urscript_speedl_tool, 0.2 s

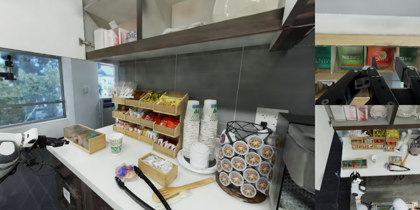R -576 379 763, 49 36 79, -85 0 52, 34. Camera 435, 0 16 99, 100 -2 0

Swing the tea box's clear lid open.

speedl(in_tool([0.001, -0.004, 0.057, 0.02, -0.02, 0.01]), a=5)
rq_move(155)
